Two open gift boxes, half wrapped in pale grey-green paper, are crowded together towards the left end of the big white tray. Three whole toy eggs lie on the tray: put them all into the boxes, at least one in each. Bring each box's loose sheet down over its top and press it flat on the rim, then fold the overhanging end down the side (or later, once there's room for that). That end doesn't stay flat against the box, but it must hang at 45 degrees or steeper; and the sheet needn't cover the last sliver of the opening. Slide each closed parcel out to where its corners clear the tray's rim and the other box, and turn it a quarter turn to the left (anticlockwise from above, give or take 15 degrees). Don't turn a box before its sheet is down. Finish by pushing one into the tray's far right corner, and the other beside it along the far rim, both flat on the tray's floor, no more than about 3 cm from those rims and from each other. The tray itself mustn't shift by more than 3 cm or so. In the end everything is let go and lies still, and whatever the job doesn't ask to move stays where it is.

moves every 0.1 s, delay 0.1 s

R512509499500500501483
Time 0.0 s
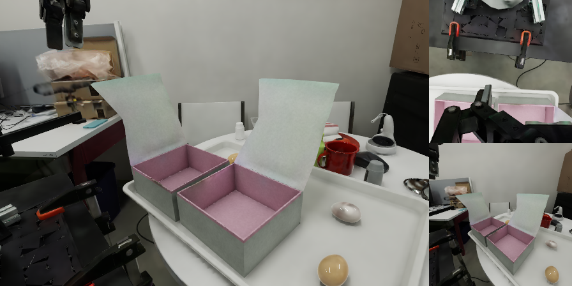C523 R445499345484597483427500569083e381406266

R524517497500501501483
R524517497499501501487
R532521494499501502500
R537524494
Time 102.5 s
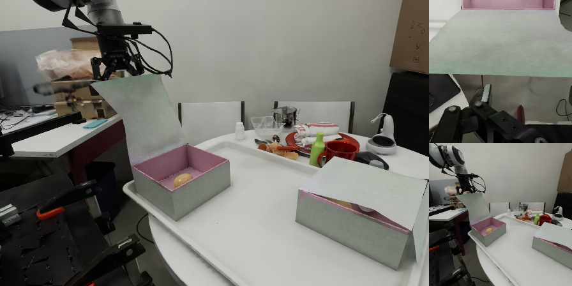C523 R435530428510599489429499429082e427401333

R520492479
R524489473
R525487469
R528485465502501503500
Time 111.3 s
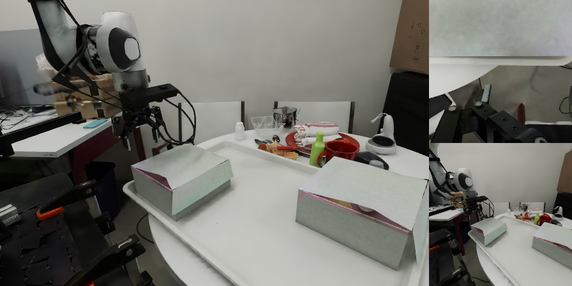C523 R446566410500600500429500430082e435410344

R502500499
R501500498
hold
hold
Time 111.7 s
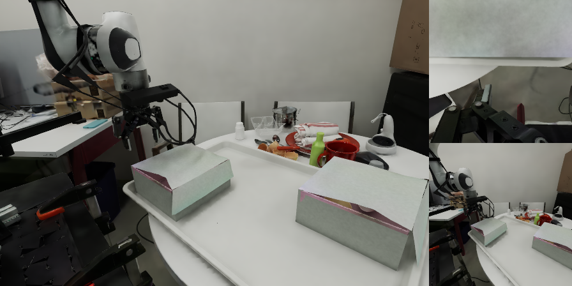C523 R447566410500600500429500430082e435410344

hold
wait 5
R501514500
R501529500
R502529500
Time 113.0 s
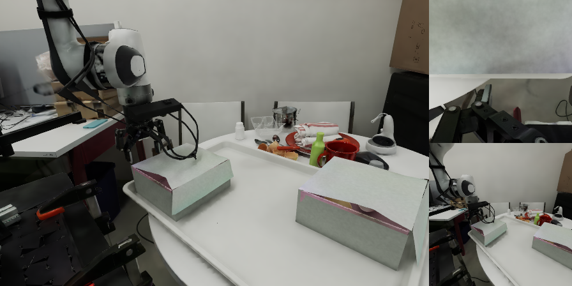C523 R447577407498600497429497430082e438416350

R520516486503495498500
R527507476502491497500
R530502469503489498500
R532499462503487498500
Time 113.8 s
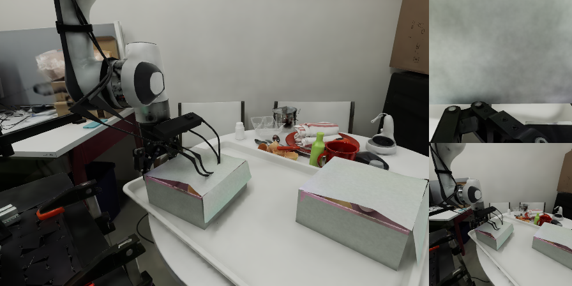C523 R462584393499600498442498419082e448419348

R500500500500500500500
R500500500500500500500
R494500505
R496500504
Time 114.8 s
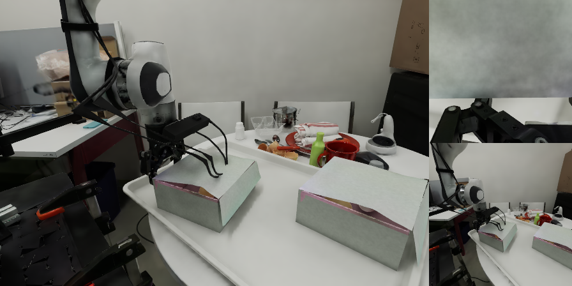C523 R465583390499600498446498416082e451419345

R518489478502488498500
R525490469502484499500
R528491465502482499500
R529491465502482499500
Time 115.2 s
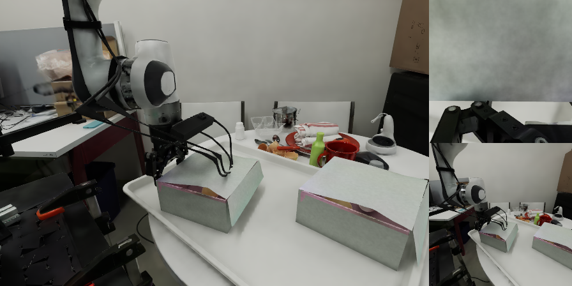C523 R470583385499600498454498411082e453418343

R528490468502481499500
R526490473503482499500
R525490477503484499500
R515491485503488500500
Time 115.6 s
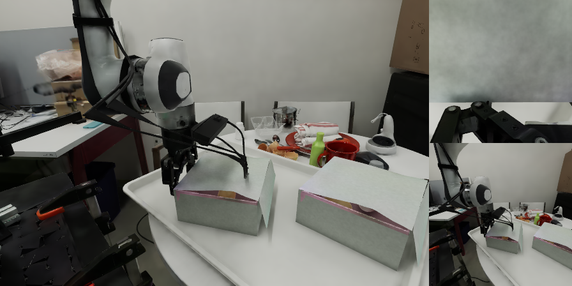C523 R480583376500600497468498405082e459418337

R507491492503492500500
R501492497502494499500
R498492499502496499500
R484488496501499499500
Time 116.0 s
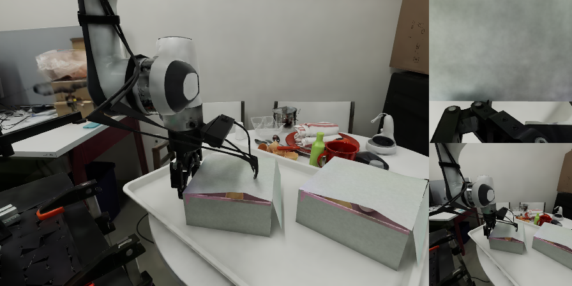C523 R483583373499600498474498404082e461418333

R470484493501502499500
R470484493501503499500
R470477489502511498500
R473471485502518498500
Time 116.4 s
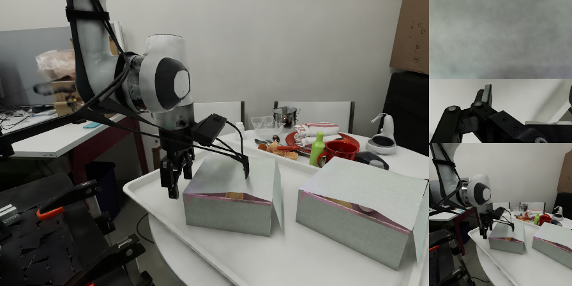C523 R477581372499600498472498404082e458416333

R480468480502524498500
R486466479502527498500
R494467478502529498500
R498468477502529498500
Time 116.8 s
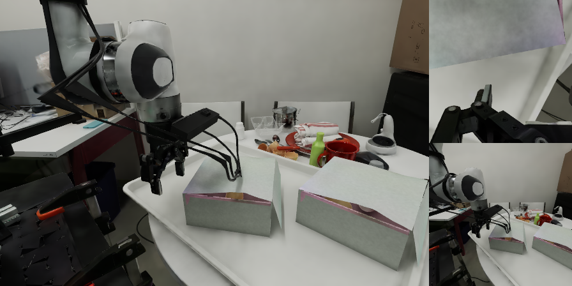C523 R472575368499600498452498412082e452410330

R505473474502529498500
R509476472502529498500
R515482470502530498500
R520486469502530498500
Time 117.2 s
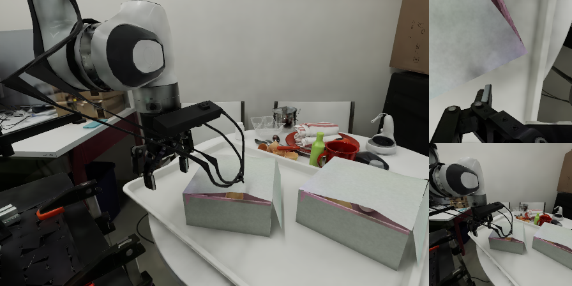C523 R474569362500600499430499429082e448405324

R524491468502530498500
R527494468502529498500
R529496470502529498500
R530498472502530498500
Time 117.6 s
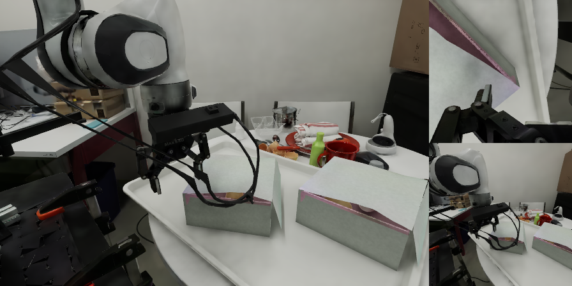C523 R481567353501600499413500451082e448403320

R531501475502530498500
R533504478502529498500
R536510483502529498500
R538516486501529499500
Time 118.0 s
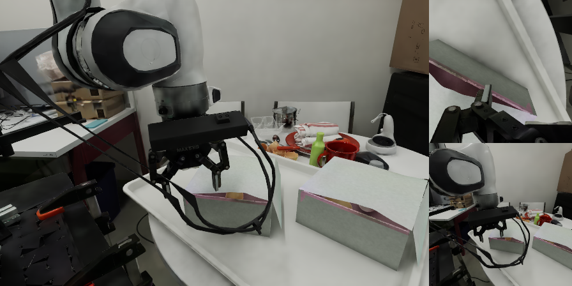C523 R489567345501600499402501478082e450404317

R537523491501527499500
R533526495501523500500
R529526498501520500500
R524523499501516500500
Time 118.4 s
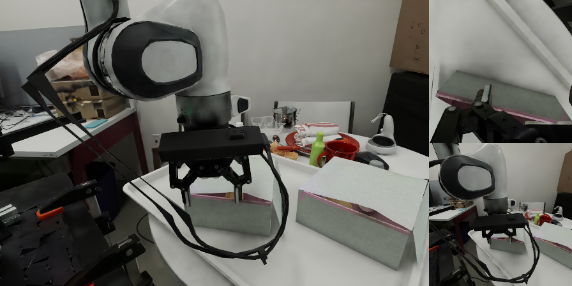C523 R499571342501600499400501503082e456407318

R520520501501513500500
R517517503501511500500
R514514503501509500500
R513513503501508500500
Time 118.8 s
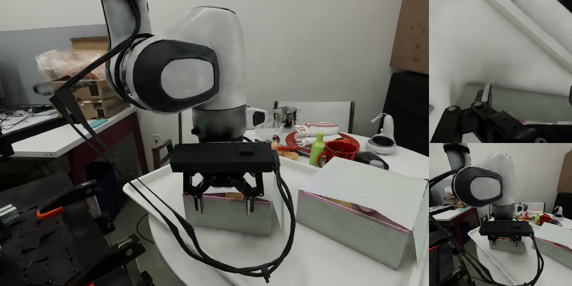C523 R503576341500600499401500514082e461411320

R511512503501507500500
R511511502501507500500
R510511502501507500500
R508509501501506500500
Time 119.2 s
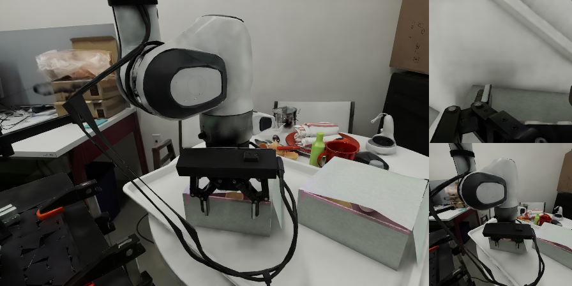C523 R506578342500600499402500519082e464414320

R506507501501505500500
R505505500501504500500
R504504500500503500500
R503504500500503499500
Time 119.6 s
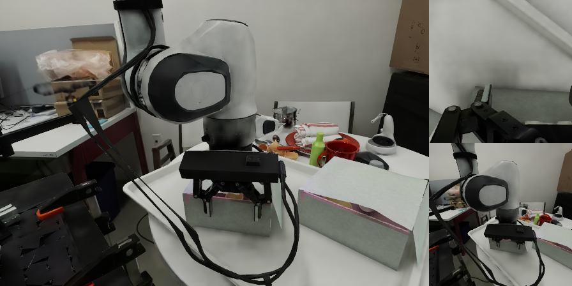C523 R507579342499600499402500521082e465415321

R503504500
R502503500
R502502500
R502501500
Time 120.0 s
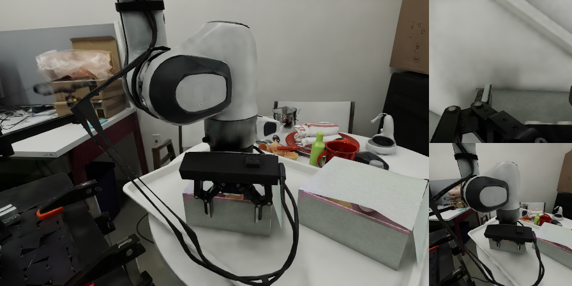C523 R507580342499600499403499523082e465415321

R502500500
hold
hold
hold
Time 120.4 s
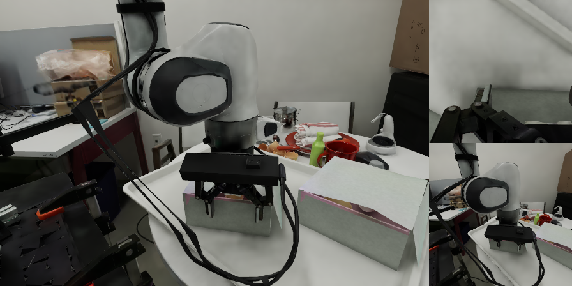C523 R508580342500600499403500524082e466416321

hold
hold
hold
hold
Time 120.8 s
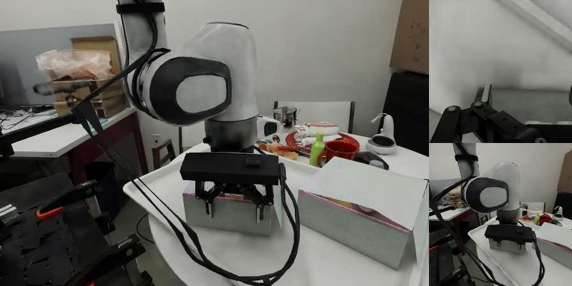C523 R508580342500600499403500524082e466416322

hold
R504501507501501500500
R509501515
R516502524501497500500
R520502532501492500500
R521503536500487501500
R522503537499483502500
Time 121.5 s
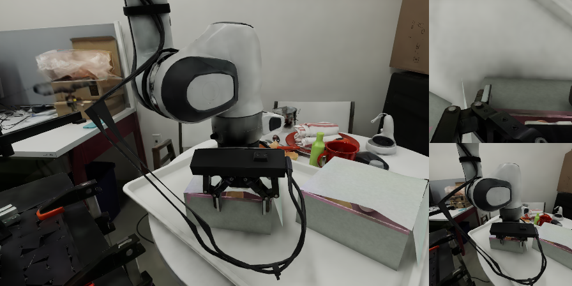C523 R513580348503600501402502521082e466417323

R521503537499480502500
R521503537499478502500
R520503537499478502500
R518503537498478502500
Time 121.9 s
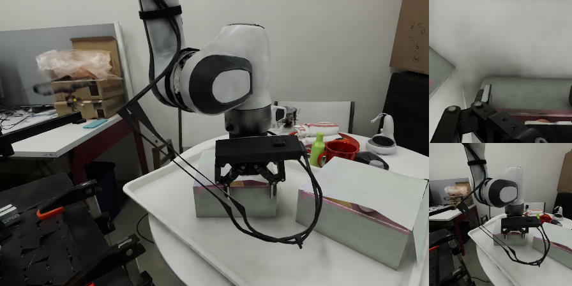C523 R518580359503600502400503505082e468420326

R516503538498478502500
R515503539498477502500
R513503540498477502500
R512503540498477502500
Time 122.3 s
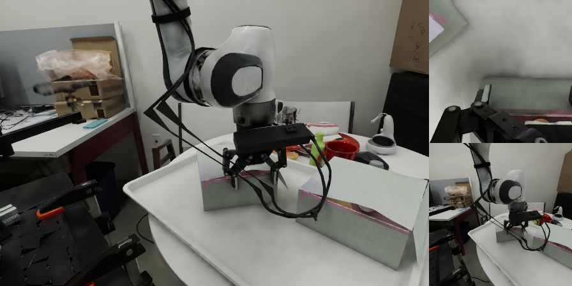C523 R523580371502600502401502486082e470423328

R510503540498477502500
R509502541498478501500
R505502539498480501500
R502502536498483501500
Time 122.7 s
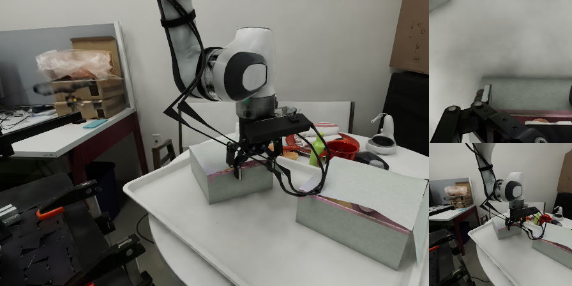C523 R525580383501600502406502467082e471427331

R501502524498488501500
R503502512498491501500
R504501503497494501500
R505500499497495501500
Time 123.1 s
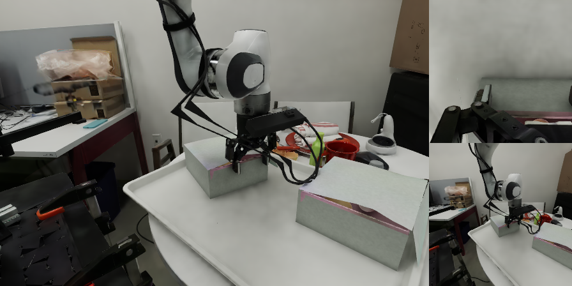C523 R524581391501600503409502458082e471430334

R502498483497498501500
R500497468497501501500
R492496457497509502500
R484495449497515502500
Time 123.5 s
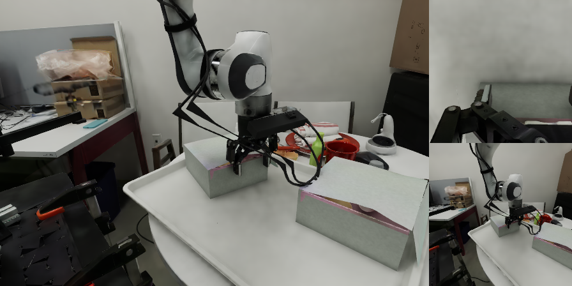C523 R524582388500600501409500459082e472430333

R482491458498515501500
R476488465499518501500
R470487469499521501500
R466488471498525501500
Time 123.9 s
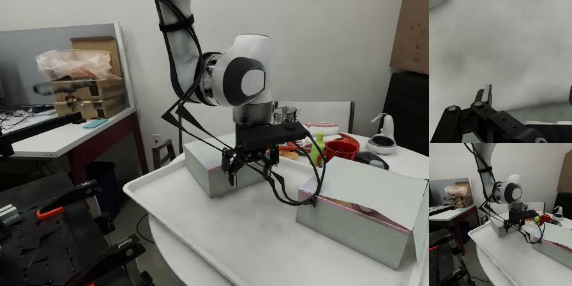C523 R520583377497600498404497473082e471427331

R464488472498526500500
R463488477498527499500
R463488481498527499500
R463488486498528498500
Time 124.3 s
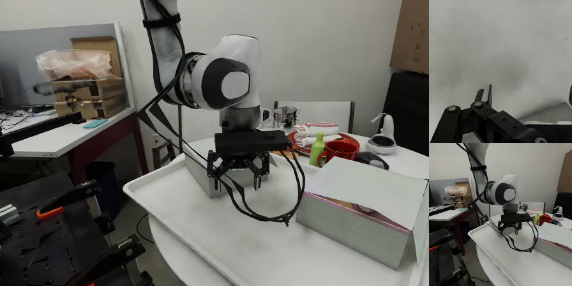C523 R510584370495600496400495498082e468423332

R464488490499528498500
R466487496499528497500
R467487501499528497500
R468487505499528497500
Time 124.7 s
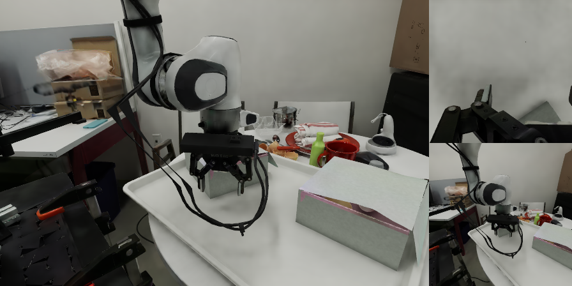C523 R501583369495600496403496525082e462421335

R468488507499528497500
R470488508499528497500
R471489508499528497500
R474489510500528497500
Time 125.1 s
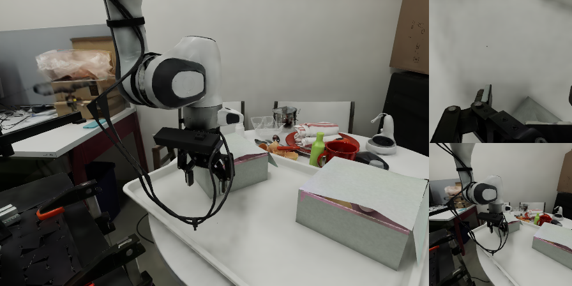C523 R491583374496600495414499551082e456419341

R476489512500528497500
R480490517501528497500
R483490521501528497500
R487491526503527496500
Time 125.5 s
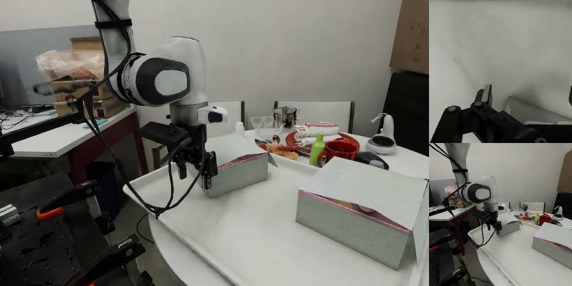C523 R484582380497600495431501572082e449418346

R491491531503526496500
R501493528503521497500
R511495524502515498500
R523498515501507499500
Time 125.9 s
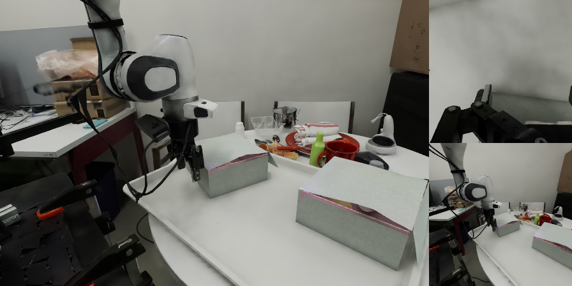C523 R481581389500600499449501586082e444418350

R531501509500501500500
R536503504499495501500
R538503502499489501500
R530503500499490501500
